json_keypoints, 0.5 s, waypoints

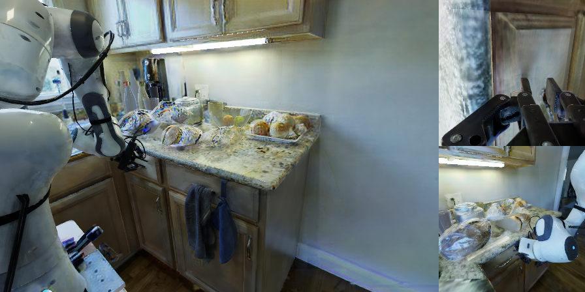R 494 454 -77, 77 5 -64, -64 -5 -77, 24. Camera 8 -474 367, 71 61 -35, 64 -77 -4
{"arm": {"points": [402.1, 448.8, -0.7, 508.2, 455.6, -60.5, 480.2, 453.3, -94.3]}}

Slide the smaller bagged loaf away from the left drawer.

{"arm": {"points": [376.2, 449.5, 36.5, 479.8, 457.1, -28.5, 445.5, 454.5, -64.4]}}
